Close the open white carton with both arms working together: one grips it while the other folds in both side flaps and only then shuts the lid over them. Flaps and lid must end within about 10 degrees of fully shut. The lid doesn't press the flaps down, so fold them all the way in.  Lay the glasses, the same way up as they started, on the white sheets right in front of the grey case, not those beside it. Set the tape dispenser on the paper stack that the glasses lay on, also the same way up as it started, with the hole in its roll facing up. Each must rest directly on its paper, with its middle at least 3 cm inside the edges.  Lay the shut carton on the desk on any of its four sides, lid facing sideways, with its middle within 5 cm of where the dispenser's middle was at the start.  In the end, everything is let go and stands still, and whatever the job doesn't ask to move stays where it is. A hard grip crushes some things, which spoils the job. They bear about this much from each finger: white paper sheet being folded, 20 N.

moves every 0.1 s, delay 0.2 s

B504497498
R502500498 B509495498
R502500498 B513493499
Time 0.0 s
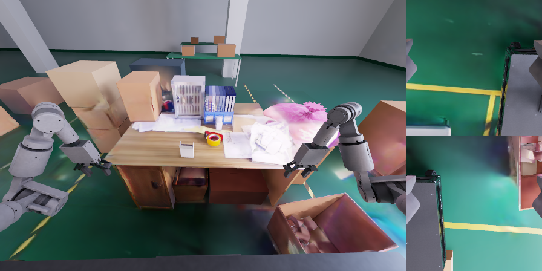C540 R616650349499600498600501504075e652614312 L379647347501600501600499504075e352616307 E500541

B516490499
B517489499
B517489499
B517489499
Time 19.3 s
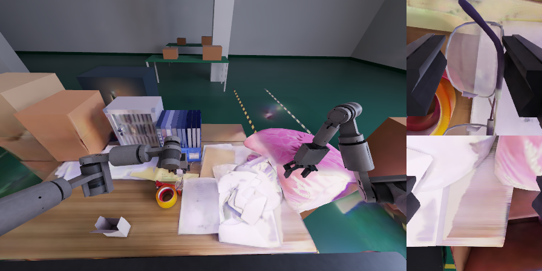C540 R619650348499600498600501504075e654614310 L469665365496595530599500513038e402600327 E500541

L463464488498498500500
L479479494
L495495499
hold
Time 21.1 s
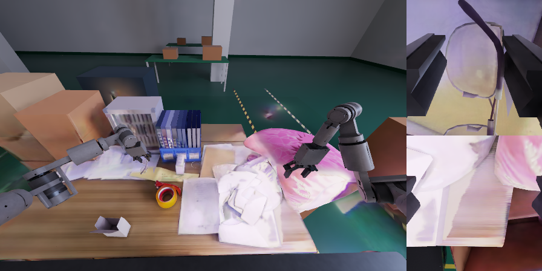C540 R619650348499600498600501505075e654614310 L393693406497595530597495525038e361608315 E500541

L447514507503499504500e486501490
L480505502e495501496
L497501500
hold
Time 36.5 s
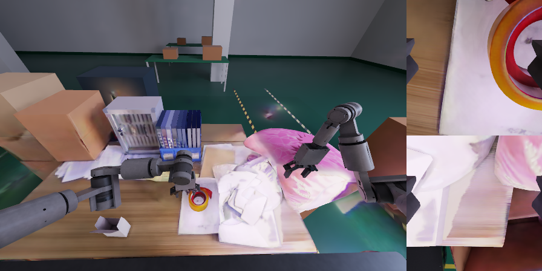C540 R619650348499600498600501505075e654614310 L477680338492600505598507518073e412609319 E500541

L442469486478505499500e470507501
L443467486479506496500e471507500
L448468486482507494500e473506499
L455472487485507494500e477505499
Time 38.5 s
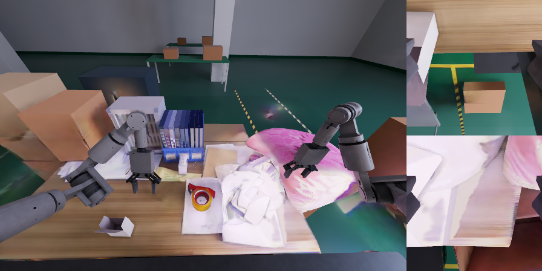C539 R614646349499600498600501503075e649610310 L433653330498591458600501497073e388609322 E500541

B500521500
B500520500
B500520500
B500520500
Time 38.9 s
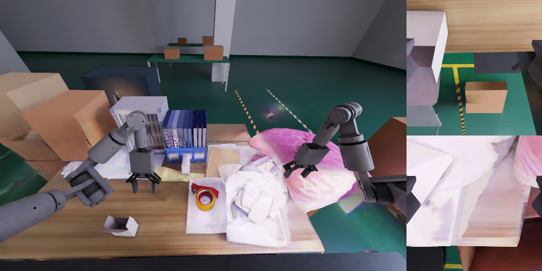C539 R615649351499600498600501504075e650614313 L434657332498591458600501497073e389613324 E500541

B500521500
B500521500
B500521500
B500521500
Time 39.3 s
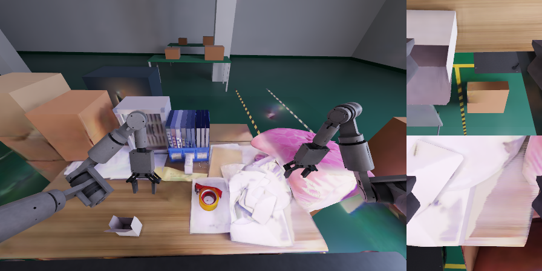C540 R617650349499600498600501504075e653614311 L436657330498591458600501497073e392613322 E500541

B500520500
B500520500
B500520500
B500521500
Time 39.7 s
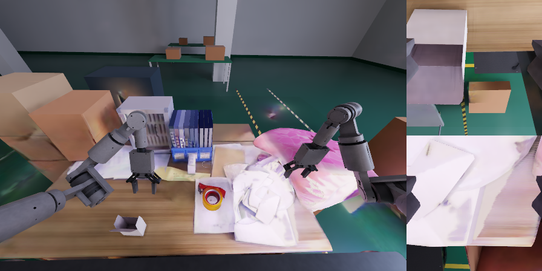C539 R614651349499600498600501503075e649615311 L433659331498591458600501496073e388614324 E500541

B500521500
B500521500
B500521500
B500521500
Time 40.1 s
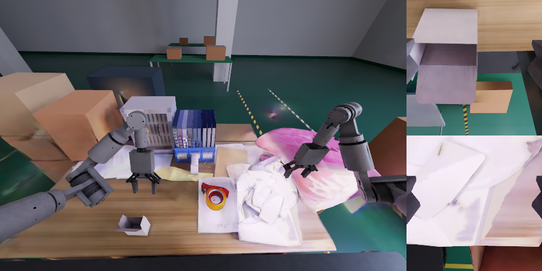C539 R614648354499600498600501503075e649612315 L433656335498591458600501497073e388611327 E500541

B500520500
B500520500
B500515500
B500511500
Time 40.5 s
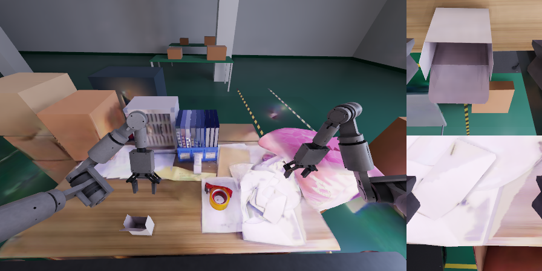C539 R613647346499600498600501503075e648611307 L431655327498591458600501497073e387610319 E500541

B500506500
hold
hold
hold
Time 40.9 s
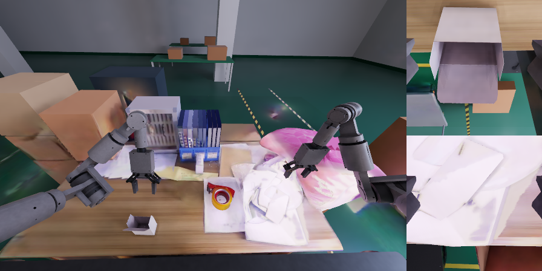C539 R618647351499600498600501503075e652612313 L436655333498591458600501496073e392611325 E500541

R492504500500496502500e498502499
R471513498499486506500e493508497
R444523493498474512500e486514495
R421529484498466519500e480519491
R405528474498462524500e477523488
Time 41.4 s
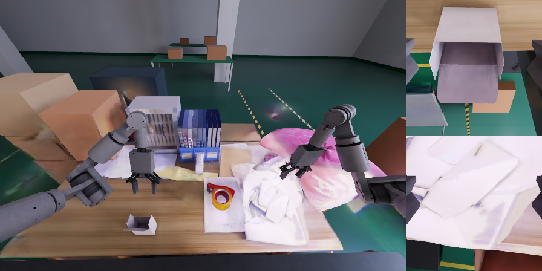C539 R606652350491599496596510524075e649615311 L437655333498591458600501496073e392611325 E500541

R398523464499462526500e474523488
R400514458499465527500e475521487
R412506458499472526500e478518487
R432500465500480521500e483514488
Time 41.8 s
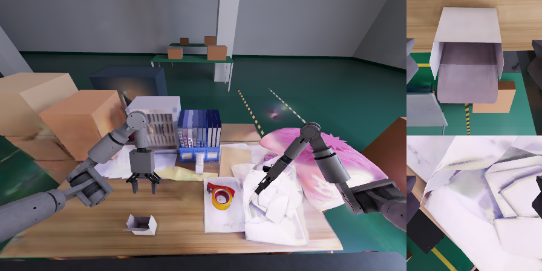C539 R565661336461590481559541570075e640623307 L437655333498591458600501496073e392611325 E500541

R459498477500488513500e489508493
R484499491500496505500e495503497
R497500498
hold
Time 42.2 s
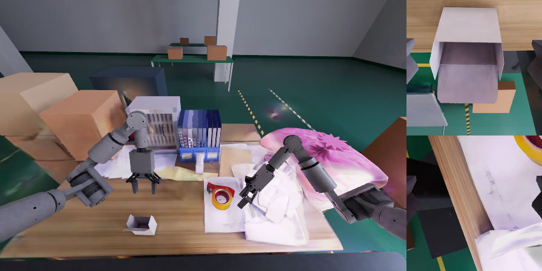C539 R546661326448581471535550579075e635627303 L437655333498591458600501496073e392611325 E500541

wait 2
R497500499500499501500e499500500
R487502498501498503500e496502498
R475504497501497507500e493505496
R463505496502495511500e490507493
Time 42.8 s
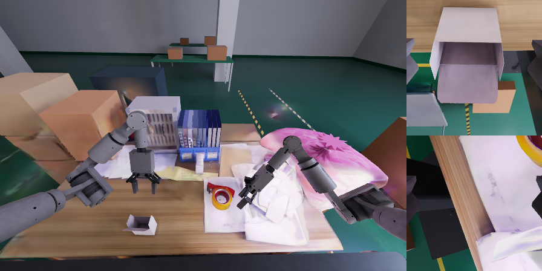C539 R544661326447580471533550580075e634628303 L437655333498591458600501496073e392611325 E500541

R453506494503495513500e487509492
R444507492504495515500e484510490
R438507491505495517500e482511488
R434508491506496518500e480511486
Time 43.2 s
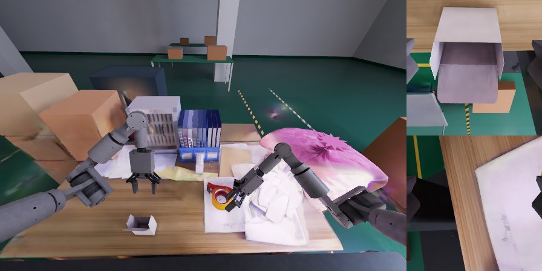C539 R524664323435570470516551584075e629631299 L437655333498591458600501496073e392611325 E500541

R432509490507497518500e478511484
R433510490508498517500e477511483
R435511491509500515500e476510483
R437513491510502514500e477510481
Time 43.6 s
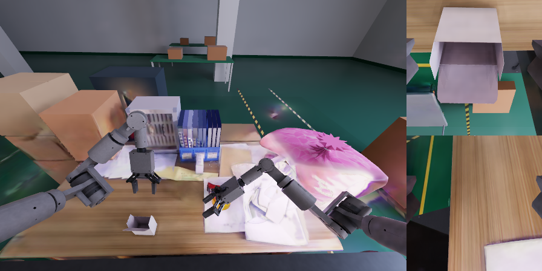C539 R496668320420554473499543590075e620636293 L437655333498591458600501496073e392611325 E500541

R442515492511503512500e477509480
R448517492511504510500e478507481
R453518492512504508500e479506482
R459519492511505506500e480505482
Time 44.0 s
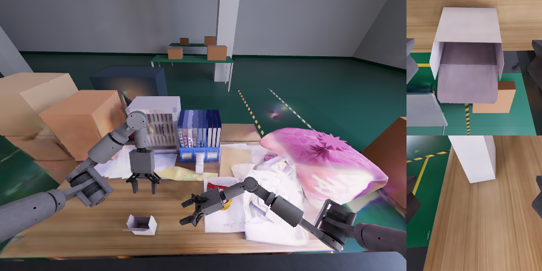C539 R474673317411543483496528596075e612639286 L437655333498591458600501496073e392611325 E500541

R466519493511505504500e482504483
R472518494510504502500e484503485
R478515494509504501500e486502487
R483512495508504500500e489502489
